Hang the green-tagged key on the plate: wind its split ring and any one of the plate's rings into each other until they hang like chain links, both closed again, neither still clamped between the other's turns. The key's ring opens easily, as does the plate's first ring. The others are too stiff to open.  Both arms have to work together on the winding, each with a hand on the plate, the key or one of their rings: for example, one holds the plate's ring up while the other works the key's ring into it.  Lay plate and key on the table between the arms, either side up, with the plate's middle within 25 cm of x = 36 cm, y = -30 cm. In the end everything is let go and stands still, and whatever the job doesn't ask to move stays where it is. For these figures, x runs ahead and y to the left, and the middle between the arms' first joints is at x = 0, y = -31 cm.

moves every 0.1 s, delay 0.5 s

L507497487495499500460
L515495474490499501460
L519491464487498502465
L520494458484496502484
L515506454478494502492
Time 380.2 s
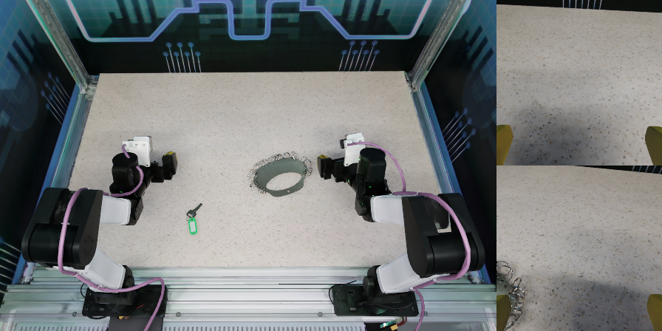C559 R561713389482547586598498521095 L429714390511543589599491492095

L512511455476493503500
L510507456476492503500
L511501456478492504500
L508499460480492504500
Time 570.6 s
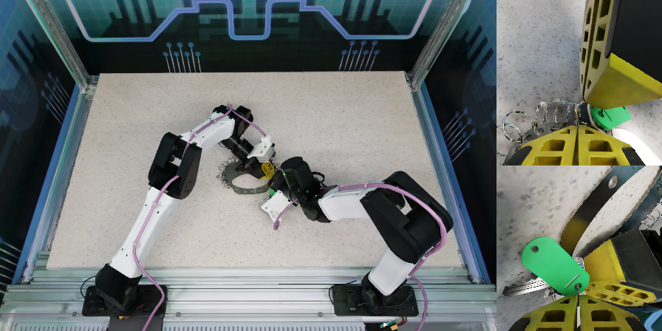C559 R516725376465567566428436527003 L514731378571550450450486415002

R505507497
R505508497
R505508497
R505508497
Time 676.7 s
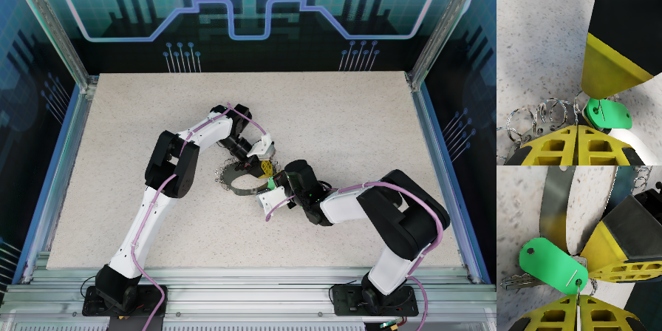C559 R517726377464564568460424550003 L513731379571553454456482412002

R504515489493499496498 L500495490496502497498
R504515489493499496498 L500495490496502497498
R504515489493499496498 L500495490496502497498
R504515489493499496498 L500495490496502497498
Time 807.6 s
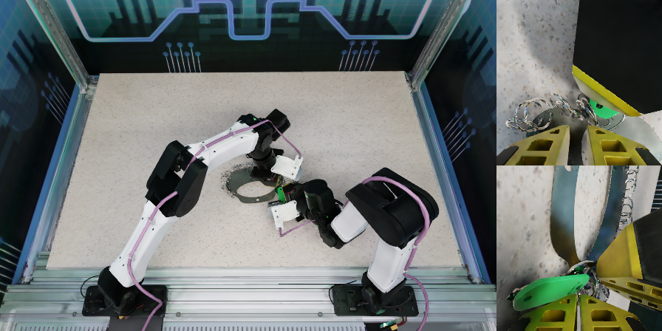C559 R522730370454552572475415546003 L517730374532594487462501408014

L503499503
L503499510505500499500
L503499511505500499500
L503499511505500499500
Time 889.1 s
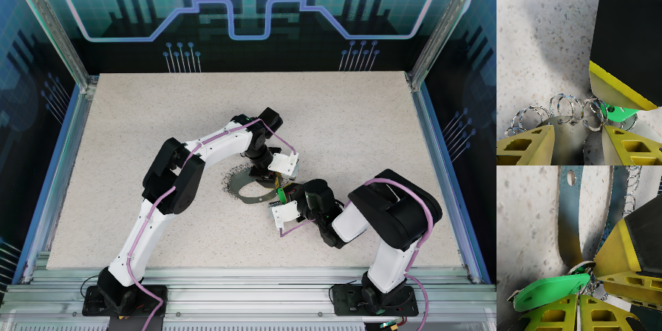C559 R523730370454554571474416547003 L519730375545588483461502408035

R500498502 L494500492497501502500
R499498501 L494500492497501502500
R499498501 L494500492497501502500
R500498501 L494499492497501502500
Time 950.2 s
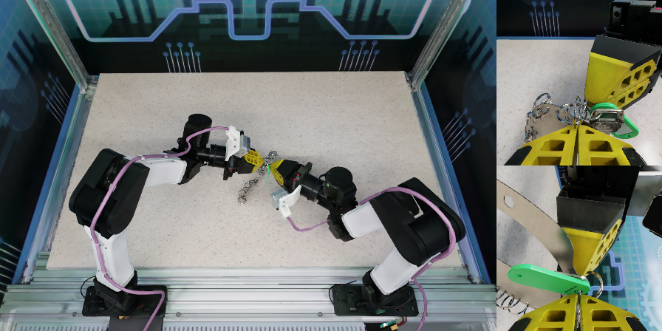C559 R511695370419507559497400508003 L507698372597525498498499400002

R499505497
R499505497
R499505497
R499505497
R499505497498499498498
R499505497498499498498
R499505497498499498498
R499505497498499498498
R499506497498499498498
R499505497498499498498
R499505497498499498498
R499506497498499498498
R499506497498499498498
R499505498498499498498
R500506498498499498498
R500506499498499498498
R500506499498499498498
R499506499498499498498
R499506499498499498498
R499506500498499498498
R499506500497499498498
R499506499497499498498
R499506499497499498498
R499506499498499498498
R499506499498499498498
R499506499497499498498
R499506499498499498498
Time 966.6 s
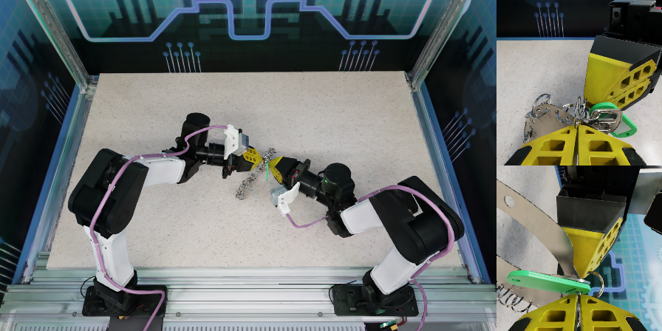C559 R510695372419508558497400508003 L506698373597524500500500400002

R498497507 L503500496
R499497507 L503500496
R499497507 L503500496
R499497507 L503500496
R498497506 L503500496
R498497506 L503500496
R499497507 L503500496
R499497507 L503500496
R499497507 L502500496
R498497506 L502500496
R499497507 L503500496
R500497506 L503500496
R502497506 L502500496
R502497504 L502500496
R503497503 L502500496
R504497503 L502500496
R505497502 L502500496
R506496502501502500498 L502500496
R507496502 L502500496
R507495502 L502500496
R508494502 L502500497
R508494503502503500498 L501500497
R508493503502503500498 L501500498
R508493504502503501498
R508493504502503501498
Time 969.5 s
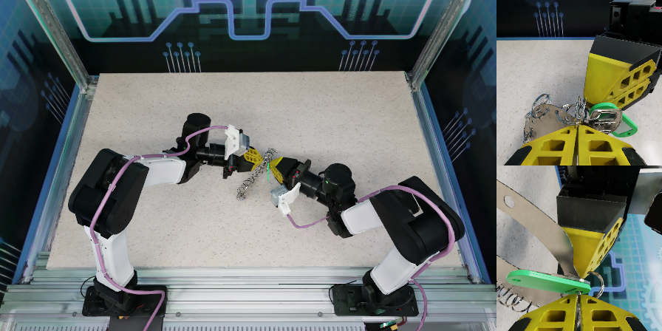C559 R510695371419508558497400509003 L506698373597525500500500400002

R507493504502503501498
R507493504502503501498
R507493504502503501498
R507493504502503501498
R507493504503503501498
R507493504502503501498
R507493504502503501498
R506493504502503501498 L500500499499500500514
R504493504502502501498 L500500499499500500509
R504492504503502501498 L498500500500500500507
R499471503511499505498 L489516519496489506500
R496452505518498509498 L480533531492483510500
R495444505521497510498 L476536535491480512500
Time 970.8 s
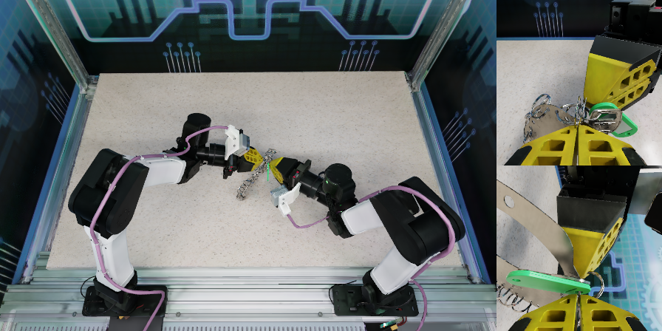C559 R511695371419508558496400509003 L506697373597524499499500400004

R494441505522497511498 L474536536491480512500
R494440505523497511498 L473536536490479512500
R493438506524497512498 L474539534489479513500
R493436505524496512498 L474541533488479514500
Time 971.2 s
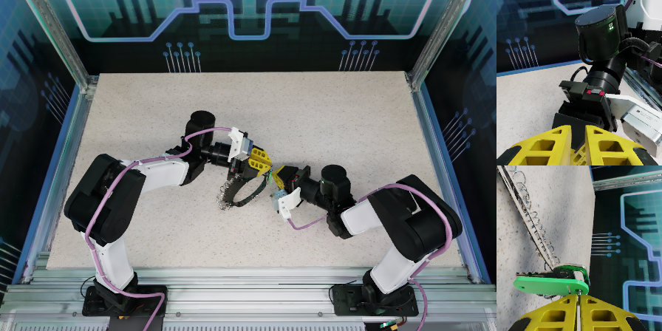C559 R513707371423525559488404526003 L511686363597514482481509402012

R492435505524496512498 L474543533487479514500
R492435505524496512498 L475545533486479514500
R492435505524496512498 L478548532486480515500
R492435505524496512498 L480549531486480515500
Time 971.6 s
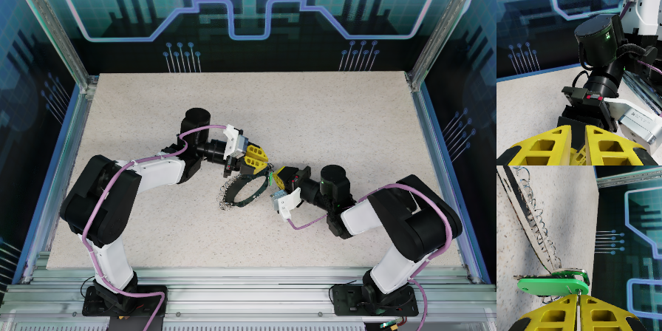C559 R513708371424527560487405527003 L509684363598513482481512403012

R492435505524496512498 L481549531486479515500
R492436505524496512498 L482547532486479514500
R492441505523496511498 L482547533486479514500
R493449505520497510498 L484546530487480514500
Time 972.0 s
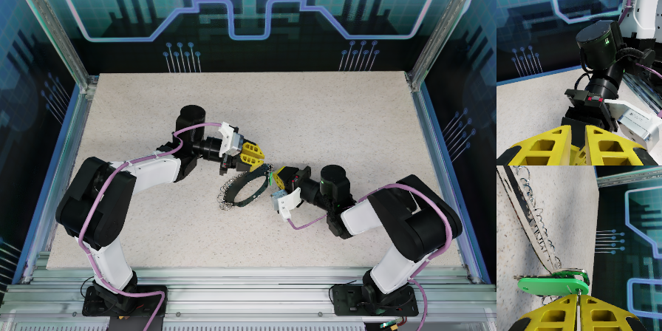C559 R514709371425527560487405527003 L506682364598512482481513403012

R495459505517498508498 L490544524488482513500
R498467503514499507498 L495540519490485512500
R499474503512499505498 L498532516492487510500
R500479503510500504498 L498522515496489508500
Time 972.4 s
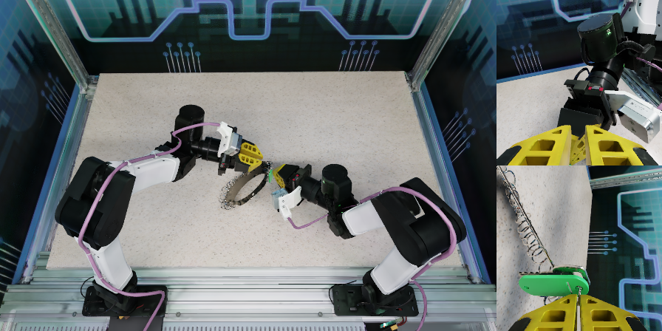C559 R513704371423522560490403523003 L505682365598513483482512402012

R501484503508501503498 L499512512499492505500
R501488502506501503498 L500505510501494503500
R501493502503501502498 L500502507501496502500
R501498501 L500500505
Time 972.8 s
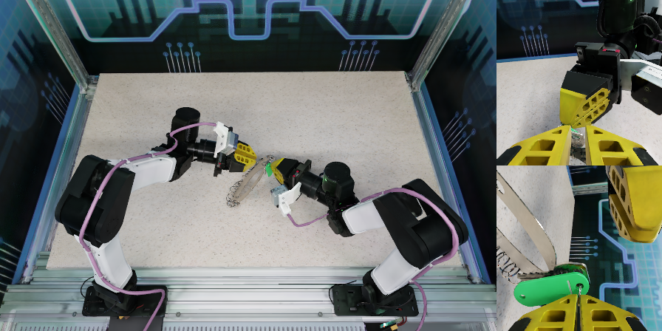C559 R511697372421513559494401514003 L502689368598518490490503401012

R501502501 L500498502
R501503501 L501497501
R501504501 L501497501
R501503501 L501497500
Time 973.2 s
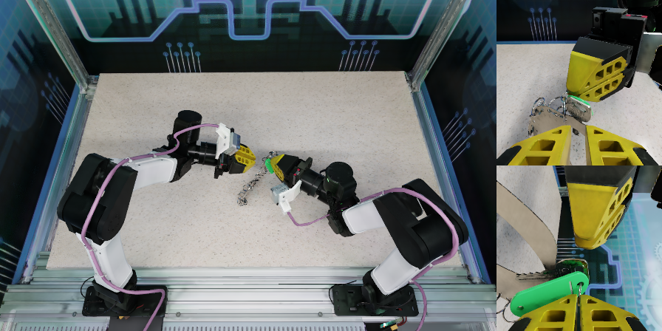C559 R511693372420506560497400507003 L501694371597523496496499400012

R500503500 L501497500
R500503500 L501497500
R500503500 L501497500
R500503500 L501497500
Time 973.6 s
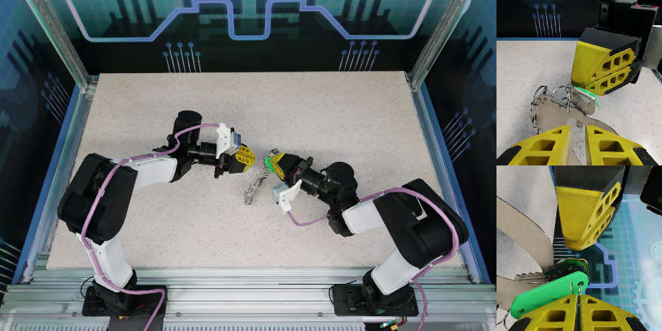C559 R511692372420505560498400505003 L501695371597525498498499400012

R500503500 L501497500
R500503500 L501497500
R500503500 L501497500
R500503500 L501497500
R500503500 L501497500
R500503500 L501497500
R500503500 L501497500
R500503500 L500497500
R500503500 L500498500
R500503500
R500503500
R500502500
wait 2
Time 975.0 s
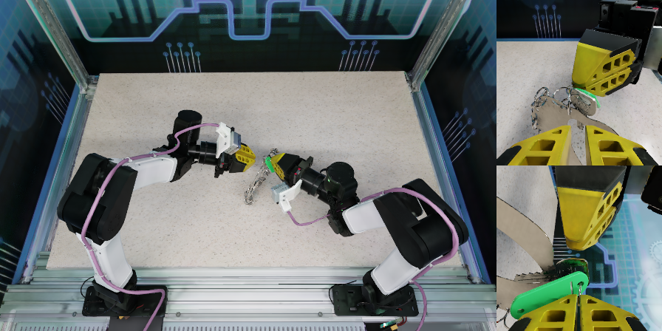C559 R511692373420505560498400505003 L501694372597524498498499400012

hold
R508504496498501497498
R517506493496503494498
R527510489494505491498
R533513484492506488498
R535521482491506487498
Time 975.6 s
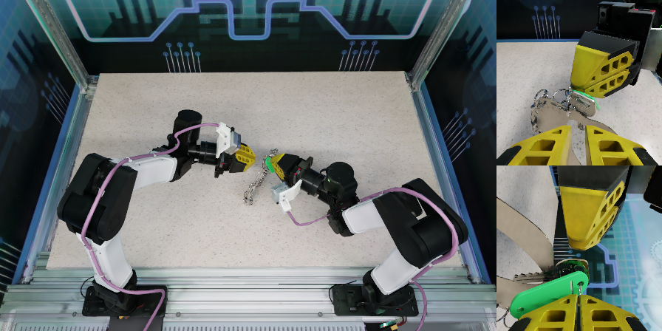C559 R511692373420505560498400506003 L501694371597524498498499400012

R535530481488506485498
R533540480486506484498
R531546479484506483498
R526550481483506484498
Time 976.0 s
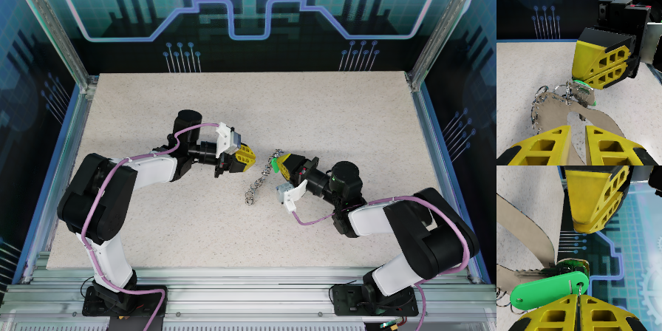C559 R517692372423511563495401510003 L501694371597524498498499400012

R523551484482507484498
R519550487484507485498
R518547489486506486498
R516543494489505488498
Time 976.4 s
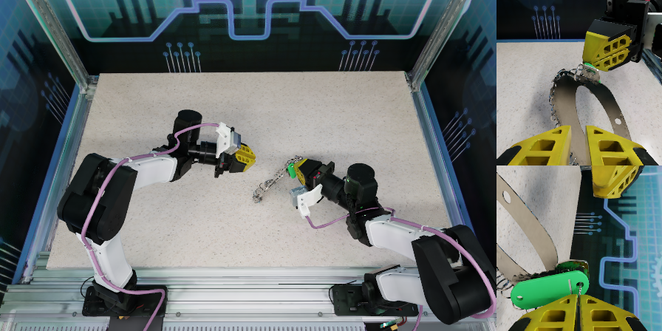C559 R527696369430523568486403519003 L501694371597524498498499400012

R514543497490504490498
R512538501493503492498
R510529504497501494498
R507517506501500496498
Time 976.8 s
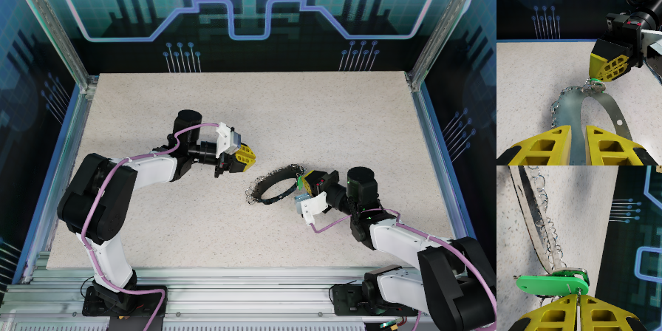C559 R533707367440541568477409535003 L501694371597524498498499400012

R504509506503499498498
R502506506504498498498
R502505506504498499498
R501503505504498499498
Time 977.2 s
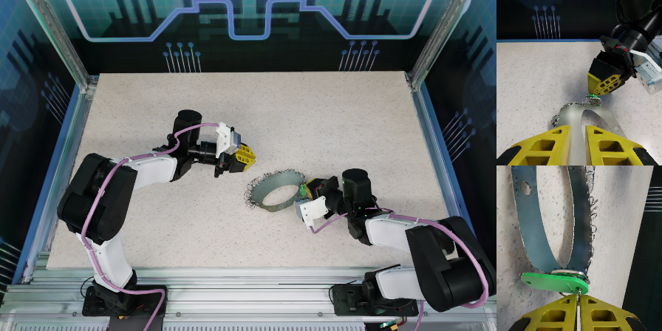C559 R537720367447555565471417547003 L501694372597524498498499400012

R499502505504497499498
R498502504504497500498
R498503504504497500498
R498500503504497500498
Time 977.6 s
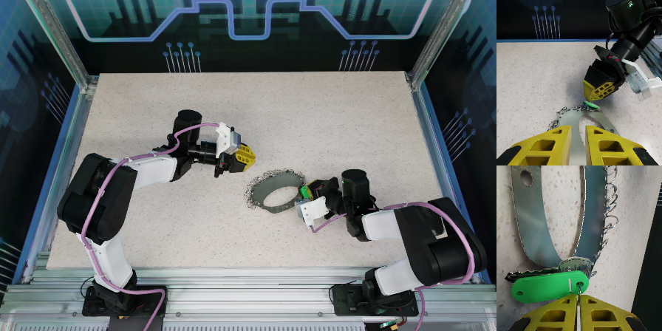C559 R539725368449557564471418549003 L501694372597524498498499400012

R497498501504496500498
R497497500503496500498
R497498499502496499498
R497499498502496499498
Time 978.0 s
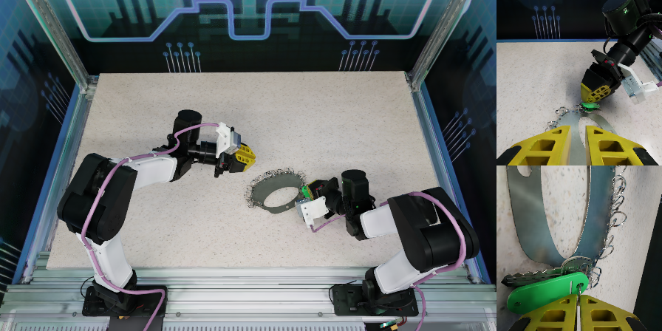C559 R540727370450557565471418549003 L501694372597524498498499400012

R497499498502496499498
R497499498501496500498
R498499498
R498500498
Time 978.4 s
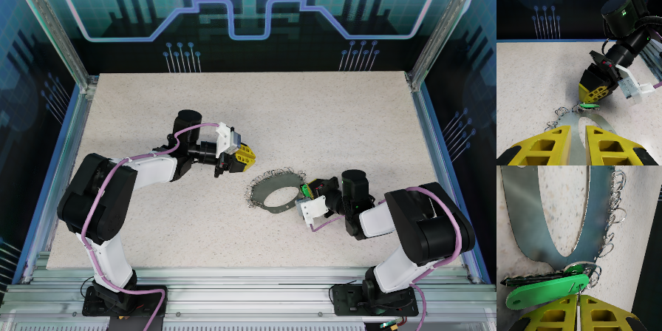C559 R540727371450556566471417548003 L501694372597524498498499400012

hold
hold
hold
hold
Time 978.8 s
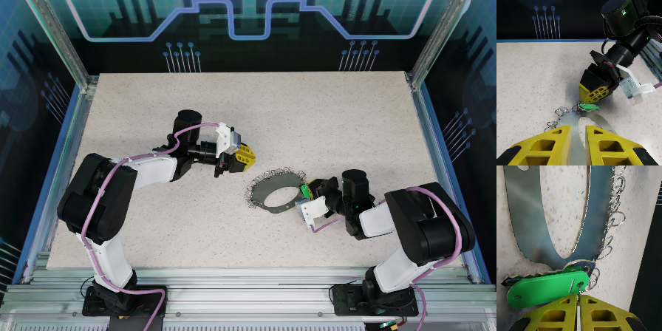C559 R539727371449555566469417546003 L501694372597524498498499400012

R500502499
R500504499
R500504499500501500514
R500504499500501500511
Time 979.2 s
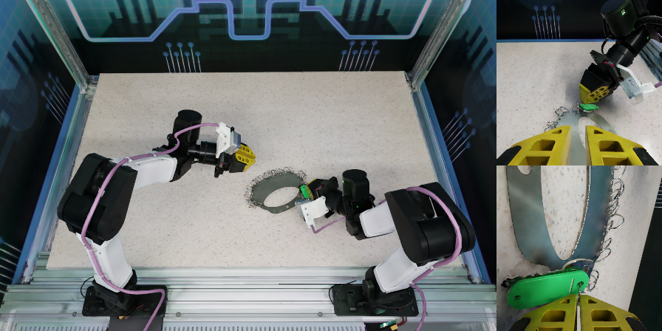C559 R539727371448555565469416545003 L501694372597524498498499400012

R500502499500501500507
R501502499
R501503498
R501503498
R504501496
R506499493
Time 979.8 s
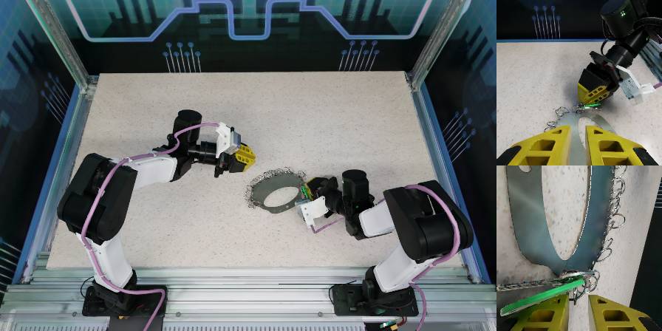C559 R539727371448555566469416545014 L501694372597524498498499400012

R507496491495505504500
R507491490492508509500
R508488490488512514500
R508491489484514517500
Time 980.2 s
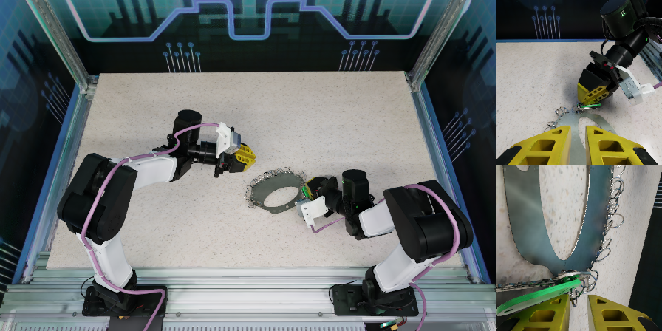C559 R539727371448554566469416545013 L501694372597524498498499400012

R506498489485510513500
R505500488484509513500
R504500489485509513500
R503496491486509513500
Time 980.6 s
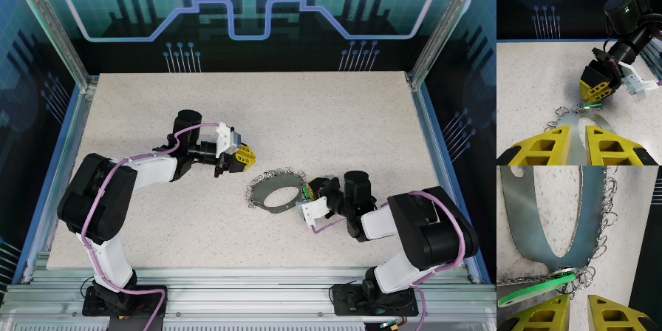C559 R540725370448553567474415547013 L501694372597524498498499400012

R502494493486511515500
R502494493485512516500
R501494495487510514500
R501494497487511515500
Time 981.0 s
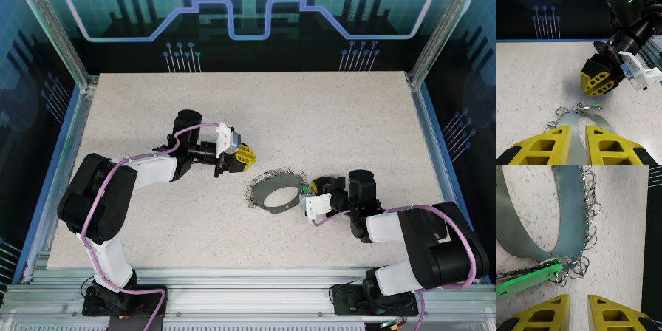C559 R541722369449553567490419557013 L501694372597524498498499400012

R501494498486512517500
R501493500489510513500
R500492501493507509500
R500492502496504506500
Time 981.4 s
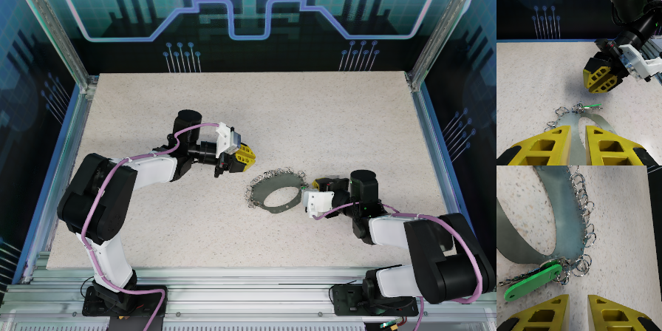C559 R542721367449554566506425566013 L501694372597524498498499400012

R500492503498502504500
R500491503500501503500
R500491504
R500491503
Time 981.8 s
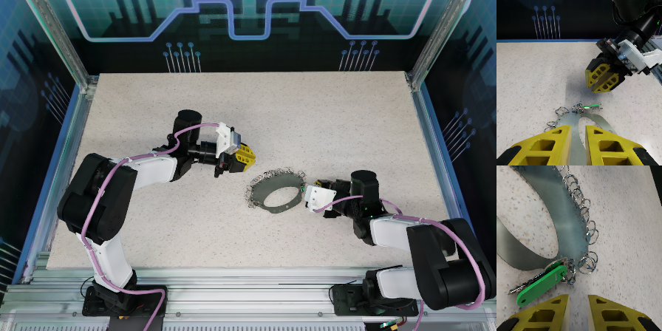C559 R542721366449556565521435573013 L501694372597524498498499400012

R500494502
R500498500
hold
hold
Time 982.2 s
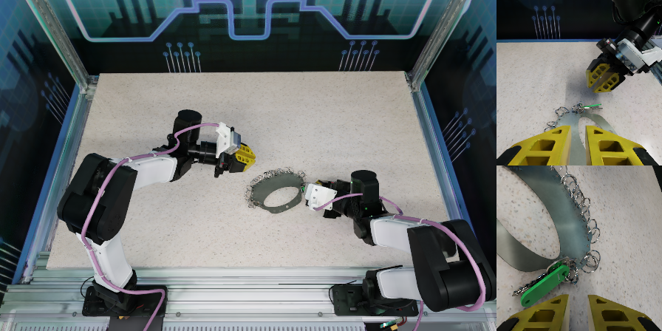C559 R542721366449556565525437574013 L501694372597524498498499400012

hold
hold
hold
hold
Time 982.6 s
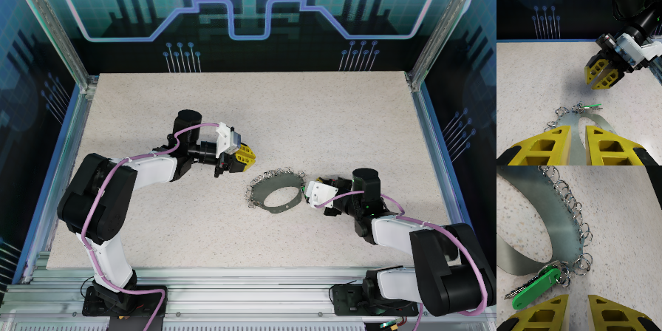C559 R542719367448555565526437573013 L501694372597524498498499400012

hold
hold
hold
hold
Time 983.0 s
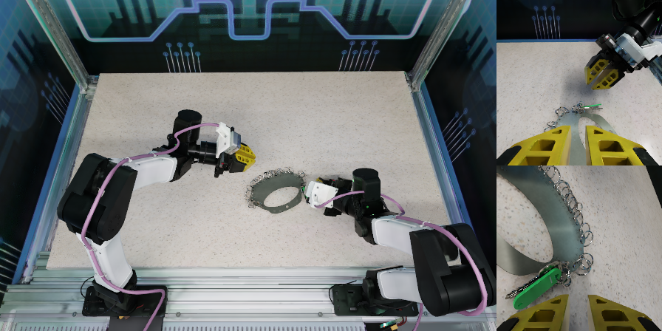C559 R542719367448555565526438574013 L501694372597524498498499400012

hold
hold
hold
hold
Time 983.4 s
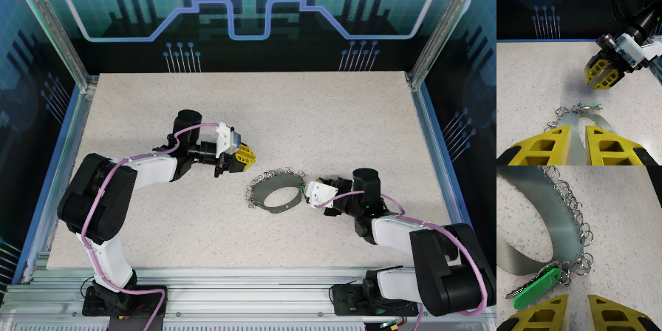C559 R542719367448555565526438574013 L501694372597524498498499400012

done
